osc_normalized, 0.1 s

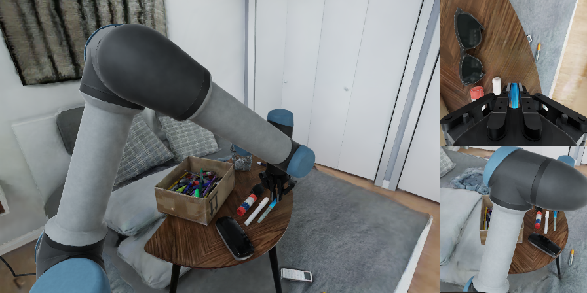R 611 -86 47, 0 0 -100, 0 -100 0, 12. Camera -48 -365 599, 71 55 -45, 59 -81 -6

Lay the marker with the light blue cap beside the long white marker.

[-0.001, -0.001, -0.015, 0.000, 0.000, 0.000, 1.00]
